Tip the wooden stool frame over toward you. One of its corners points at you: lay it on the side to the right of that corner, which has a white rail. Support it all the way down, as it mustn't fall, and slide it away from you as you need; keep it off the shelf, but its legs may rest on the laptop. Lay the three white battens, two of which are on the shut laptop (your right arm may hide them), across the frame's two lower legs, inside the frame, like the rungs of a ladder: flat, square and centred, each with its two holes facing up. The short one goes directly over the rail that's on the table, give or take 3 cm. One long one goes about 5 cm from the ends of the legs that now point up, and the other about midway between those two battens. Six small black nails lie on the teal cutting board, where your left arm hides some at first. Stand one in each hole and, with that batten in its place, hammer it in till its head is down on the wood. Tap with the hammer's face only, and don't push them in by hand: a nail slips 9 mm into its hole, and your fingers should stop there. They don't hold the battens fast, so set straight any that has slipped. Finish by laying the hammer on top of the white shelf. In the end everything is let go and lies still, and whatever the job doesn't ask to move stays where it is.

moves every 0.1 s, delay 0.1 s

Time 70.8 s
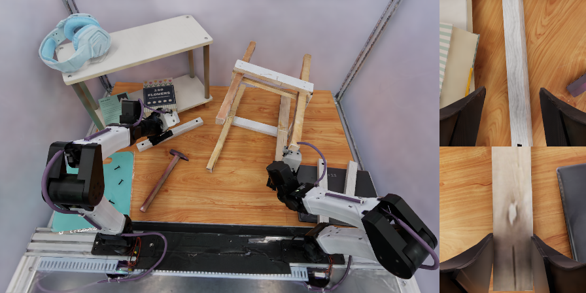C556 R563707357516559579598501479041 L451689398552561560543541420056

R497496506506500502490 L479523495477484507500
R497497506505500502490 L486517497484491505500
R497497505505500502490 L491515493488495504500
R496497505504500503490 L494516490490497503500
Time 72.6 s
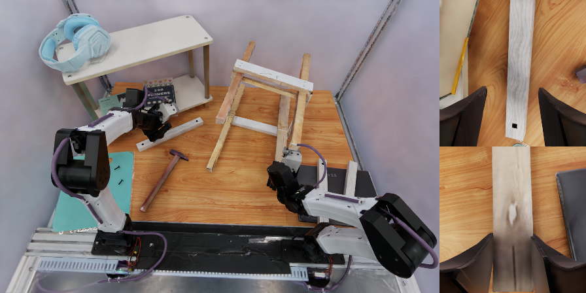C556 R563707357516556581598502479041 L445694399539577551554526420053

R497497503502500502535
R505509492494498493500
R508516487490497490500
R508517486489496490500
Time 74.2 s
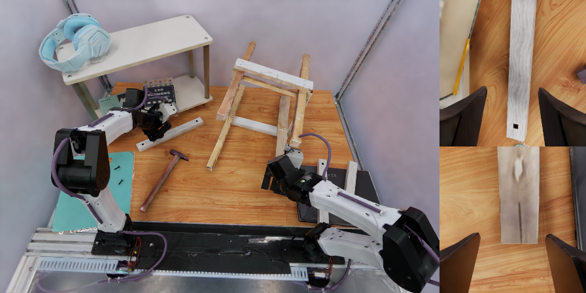C556 R559703345508579561598506480077 L445694399539576552554527420053

R507496454475497500500
R527494460483491495486
R544493464490485491486
R556489475498484491480
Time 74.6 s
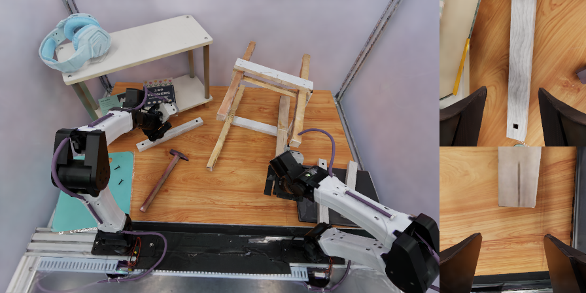C556 R558700337503588547599505484073 L445694399539576552554527420053

R557490482502483492489
R558494487503487493492
R557496491502490495500
R562495501504497494500
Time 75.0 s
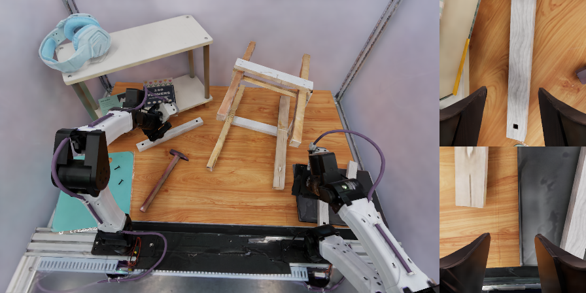C556 R576691337503582558599504490053 L445694399539576552554527420053

R565493512507502494500
R569492521509505491500
R573490530510507489500
R570493536509508490500
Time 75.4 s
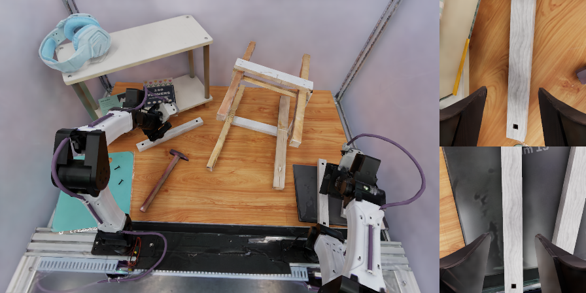C556 R603689337519578560596497473053 L445694399539576552554527420053

R567495539510509492500
R558499535508509493500
R552501529507508494500
R537501521505506496500
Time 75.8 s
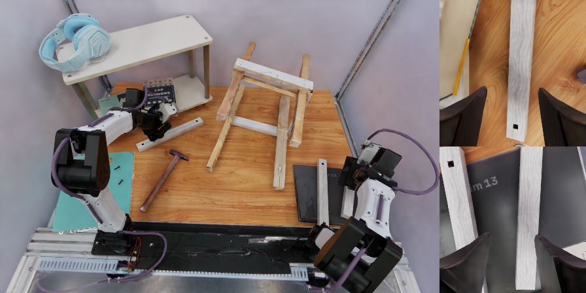C556 R622692345529577557593493463053 L445694399539576552554527420053

R526501514503504498500
R513500509502502499500
R506499505
R503498504
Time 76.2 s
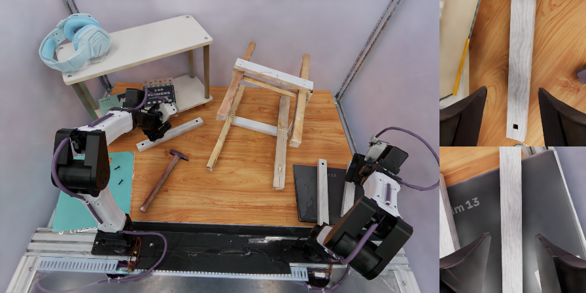C556 R630693349533575557591492459053 L445694399539576552554527420053

R503498503
R502498502
R502499502
R502499502
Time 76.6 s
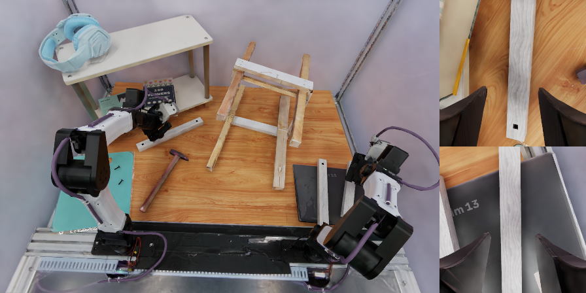C556 R630693349533575558591491459053 L445694399539576552554527420053

hold
hold
hold
hold
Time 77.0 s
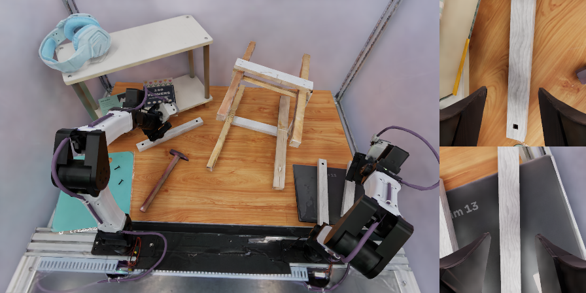C556 R631693350534574558591491459053 L445694399539576552554527420053

hold
R500511502497500504500
R501521504494500506500
R501522504494500506500
R500522503494500506500
R500516504496500504500
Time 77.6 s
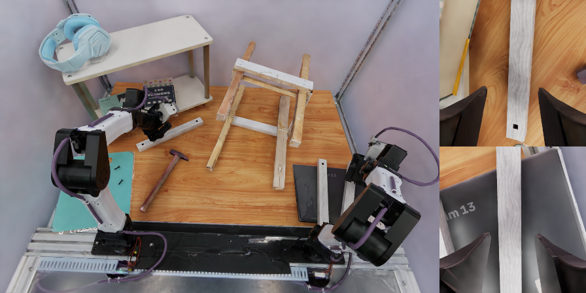C556 R631699350529579553591493459053 L445694399539576552554527420053

R501514506497500504500
R500511504497500503500
R500510503498500503500
R500508502498500502500
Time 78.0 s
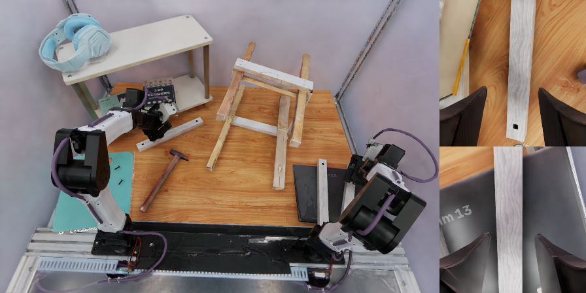C556 R632703352527582550591495459053 L445694399539576552554527420053

R500509502498500502500
R498510502497500503500
R498510502497500503500
R499509502497500503500
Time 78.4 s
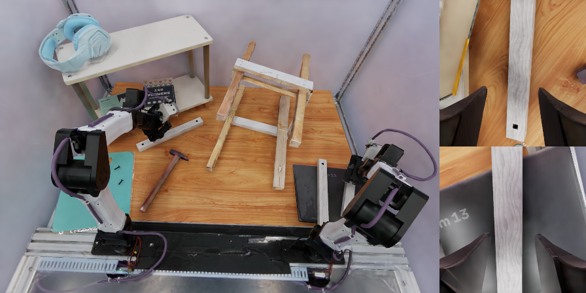C556 R633706352525584548591496459053 L445694399539576552554527420053

R499507501498500502500
R498504500
R497502499
R497501499
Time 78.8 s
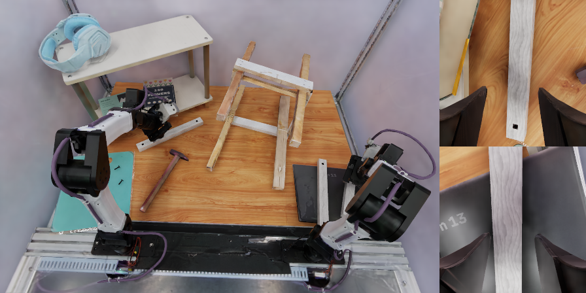C556 R633707353524585547591497459053 L445694399539576552554527420053

R497501499
R497501499
R497501499
R497501499
R497501499
R497501499
R497501498
R498501498
R498501498
R498501498
R498501498499500501460 L508495487493497492500
R498501498499500501460 L517491473486495483500
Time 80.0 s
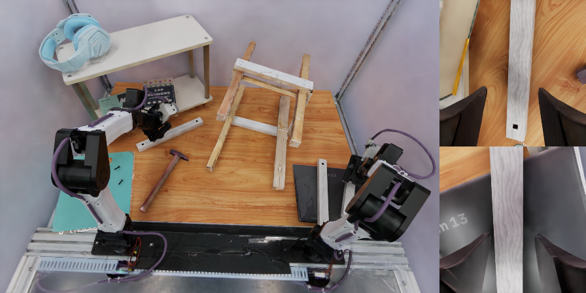C556 R633707353524585547591497459053 L445694399539576552554527420053

R494496492496500503460 L526476462481491473500
R489490487494500505471 L531459456478488466500
R482474488494500509471 L534439456480485461506
R476459491496500511471 L535426458482484459506
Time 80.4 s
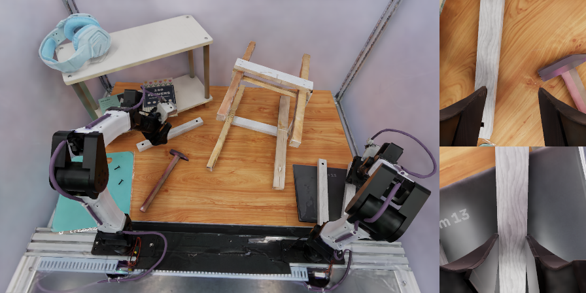C556 R631706352521587544591499459030 L450692390552575542563500422054

R465440507502500515490 L535422460483484458508
R454427520507499519490 L534423461482485458500
R446422528509498522490 L533427461481486458506
R443422528509497524490 L531430460480487459500
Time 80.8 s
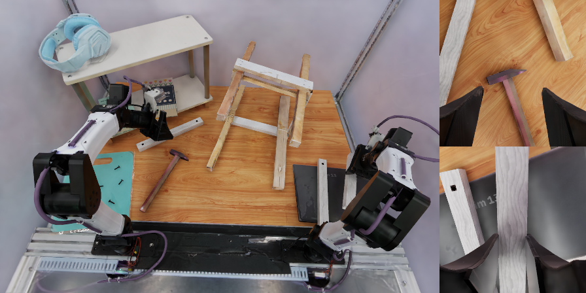C556 R624689355512588546591508460030 L458672380569558543568466435062

R443424526509497524490 L530433459479486459506
R443426525508497524490 L528432462481485460500
R440431524508497525490 L527429463481485459506
R438434524507497526490 L527426463482485458500
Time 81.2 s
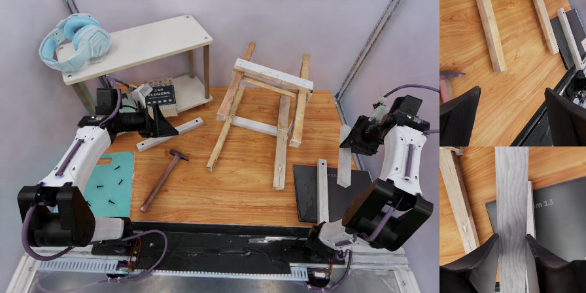C556 R610663366496582557590528467030 L466656369580538546558432455068

R435438524508496526490 L526429465481484457506
R435436525509496526490 L524433467481483458500
R430439522509496527490 L521439470481481459506
R427441518508497528490 L517442476482477461500
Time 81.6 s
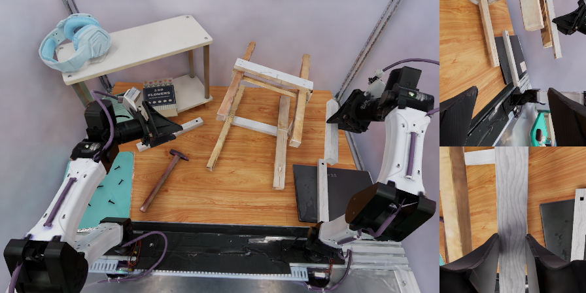C556 R594646374480575563585545474030 L473641357583519553537411474074

R424443517509498529490 L515447478485480465505
R423442518510498529490 L513451479488483468500
R421441516513498531490 L510461484492489476500
R420436513516497532490 L509471485496494483500
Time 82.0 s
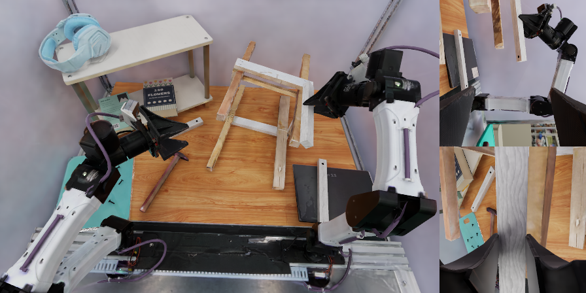C556 R571632378461564566573565480030 L481627345580502559509401490080

R419436506518498533490 L502480495498494489500
R421440500517498534490 L498486502500494493500
R422447492516498537490 L495489506501493495500
R424451488516499538490 L495490505501494496500
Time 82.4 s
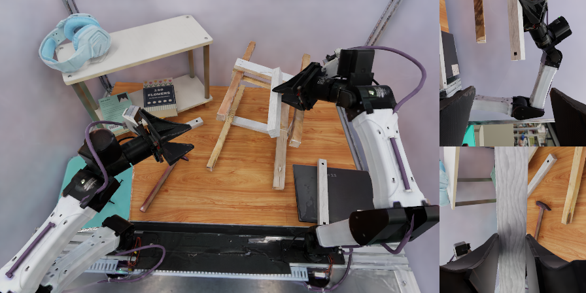C556 R542619378440543568550586489030 L485622340580496560498400495080

R427463480514499539490 L495490504502495496500
R428467473513498540490 L496490503502496497500
R437476471511498536490 L498491502502497497500
R444480472508497532490 L499493501502498498500
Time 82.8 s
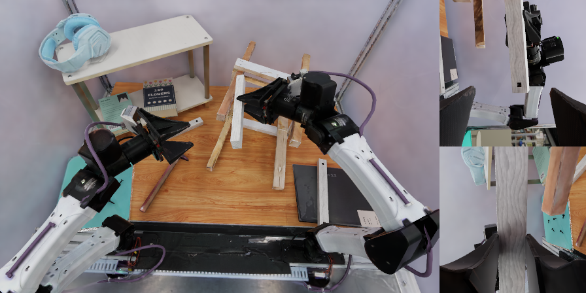C556 R515621367426523563524597493030 L484622341577495563497400496080

R459483479507497524490 L499495500
R470487483507497517490 L499496500
R486483493508500513490 L499498499
R495481500508501510490
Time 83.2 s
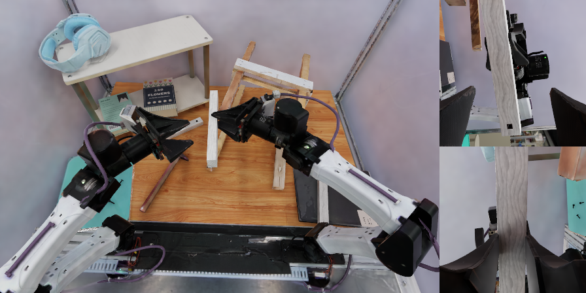C556 R500625357419513557510599492030 L484621341576493564495400495080

R500480505507503508490
R502480505507503507490
R502483505506502507490
R501483504506502506490
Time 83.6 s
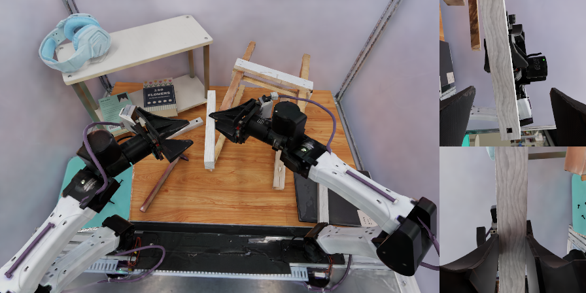C556 R499624357419510557507600493030 L484620341576492564495400494080

R501485503506501506490
R501488503505501504490
R501492502503501503490
R501495502
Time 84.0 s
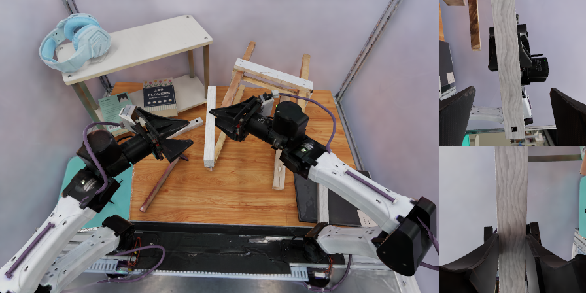C556 R499621357419504558503600497030 L484620341576492564495400494080

R501498501
hold
hold
R500502500
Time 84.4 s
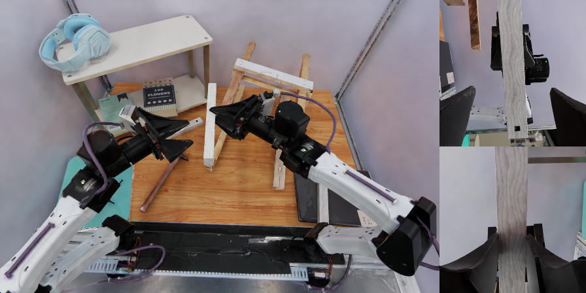C556 R499620357419502559501600499030 L484620341576492564495400494080

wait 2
R500502500
R500502500
R500502500
hold
L511498502498502502500
L520496504497504503500
L519494503497504503500
L519494507498503503500
L514496508499501503500
L514494505500502502500
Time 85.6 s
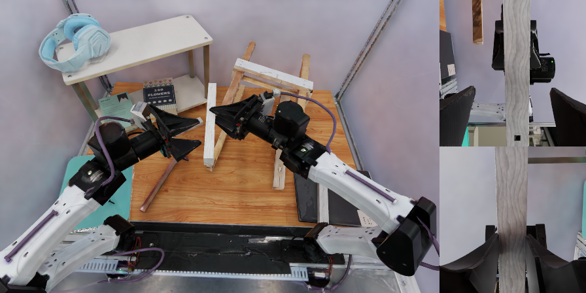C556 R499620357419502559501600499030 L490621342580498560498400500080

L510491504
L508492504502501501500
L508492503
L509491503502501501500
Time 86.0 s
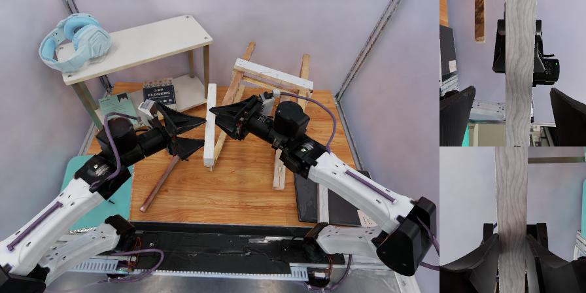C556 R499620357419503559502600498030 L493622343581501558500400503080

L510491503
L509490504502501501500
L508491504
L505491503
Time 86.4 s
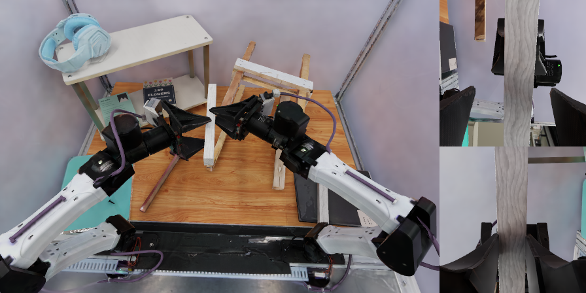C556 R499620357419503559502600498030 L496621344583503556501400504080

L503492502
L501492501
L501492501
L501492501
L501492501503500500500
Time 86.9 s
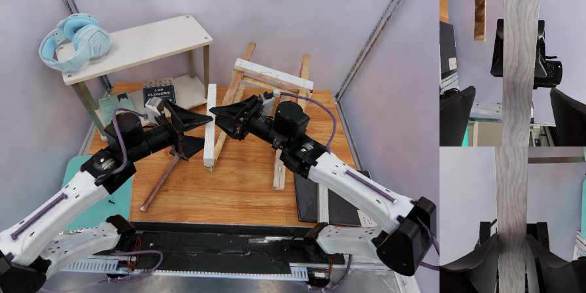C556 R499620357419503559502600498030 L497621344583503556501400505080

L501493501
L501496501
hold
hold
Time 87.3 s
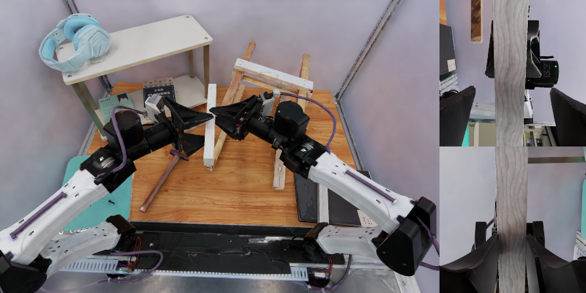C556 R499620357419503559502600498030 L497619345583502556501400503080

hold
hold
L500499499500500500460
L500499500500500500460
